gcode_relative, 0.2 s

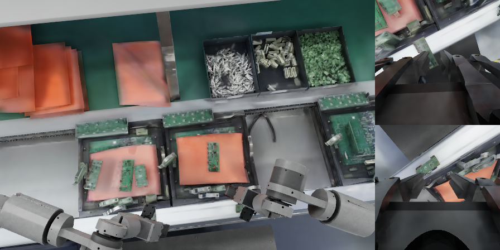R 238 -134 185, 28 1 -96, 48 86 15, 50. L 193 123 182, 15 -17 -97, -42 -90 10, 21. Camera 18 53 1238, 40 -5 -91, -12 -99 0

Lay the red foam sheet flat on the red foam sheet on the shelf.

T1 G91 G1 X18.2 Y9.2 Z11.6 A4.6 B3.4 C-20.0 S52.3
T2 G91 G1 X8.6 Y-7.6 Z1.9 A1.7 B-8.8 C-14.2 S24.0
